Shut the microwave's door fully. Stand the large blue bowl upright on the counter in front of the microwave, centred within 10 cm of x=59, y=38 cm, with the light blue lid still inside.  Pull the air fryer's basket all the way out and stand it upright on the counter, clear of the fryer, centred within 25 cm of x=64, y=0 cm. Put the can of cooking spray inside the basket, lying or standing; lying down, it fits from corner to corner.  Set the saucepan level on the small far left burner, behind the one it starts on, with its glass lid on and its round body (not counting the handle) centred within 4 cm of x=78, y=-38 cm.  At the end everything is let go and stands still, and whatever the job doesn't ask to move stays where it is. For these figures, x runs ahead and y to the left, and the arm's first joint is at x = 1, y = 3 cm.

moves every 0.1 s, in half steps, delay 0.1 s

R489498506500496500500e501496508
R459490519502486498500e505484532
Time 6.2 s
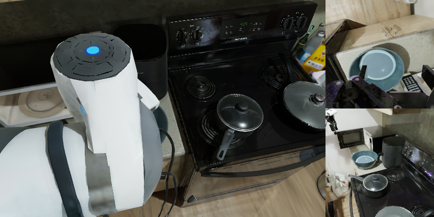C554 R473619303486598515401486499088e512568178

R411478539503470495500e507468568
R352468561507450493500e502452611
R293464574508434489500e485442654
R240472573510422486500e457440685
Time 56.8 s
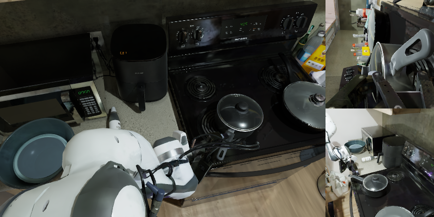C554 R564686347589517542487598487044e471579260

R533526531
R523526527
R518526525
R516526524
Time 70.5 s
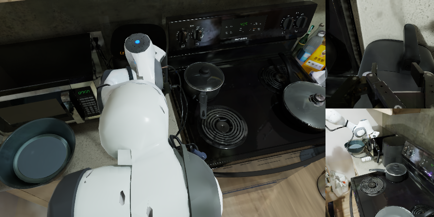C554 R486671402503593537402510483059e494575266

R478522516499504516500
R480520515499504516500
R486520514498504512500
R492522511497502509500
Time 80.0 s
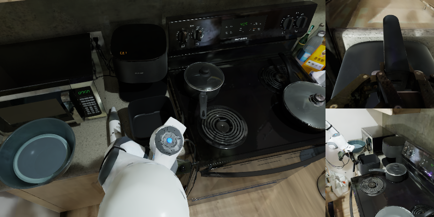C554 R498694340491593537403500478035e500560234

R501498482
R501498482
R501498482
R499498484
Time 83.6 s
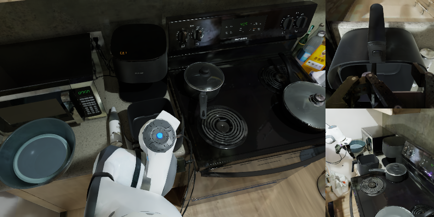C554 R489678336490592538403499477060e501558215

R418490534
R418492544
R415496548
R415498550
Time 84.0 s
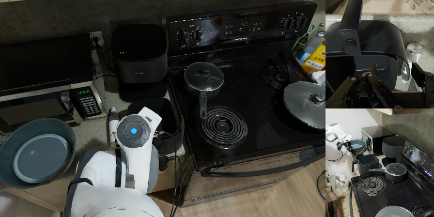C554 R477676339491592539403500477060e498558217

R413500553
R412500555498500498500
R412500555
R412506559495502493500
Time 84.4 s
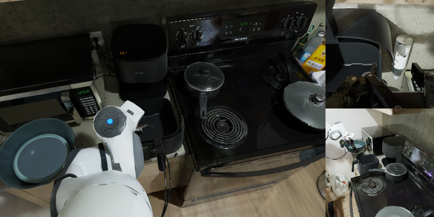C554 R464676345491592539403500477060e496559225

R415512563492502489500
R418516566492502487500
R424522571490504485510
R434524568489504484510
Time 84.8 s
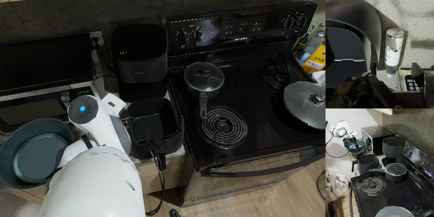C554 R453678351497593536403506478061e494561235

R441524562490504485507
R444522554492502487500
R451518545492502489500
R459512537494502491500
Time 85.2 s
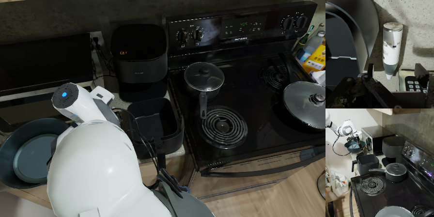C554 R446681358506595532403513479069e493565247

R465508532494502491500
R470506527497500492500
R472506525497500492500
R473506523497500492500
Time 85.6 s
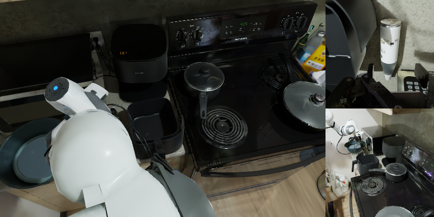C554 R443683361510595529403516480069e491568253

R475506522497500492500
R477504520
R482502515
R485500510
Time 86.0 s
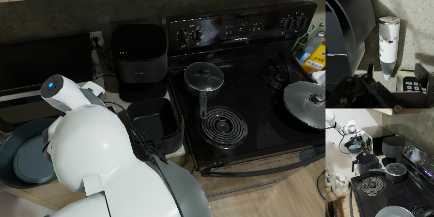C554 R441684363512595528404518480069e490570256

R489498508
R489496506
R489496506
R488496504
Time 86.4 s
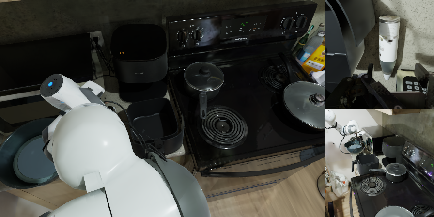C554 R440685364513595527404519480069e490570257

R492498503
hold
hold
hold
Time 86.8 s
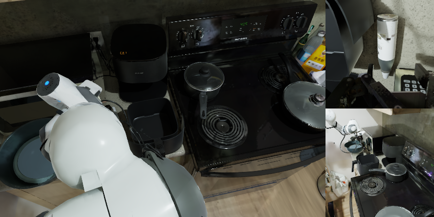C554 R439684365513595528404519480069e489571257

hold
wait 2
R503520504
R506542511
R509568519500498500500
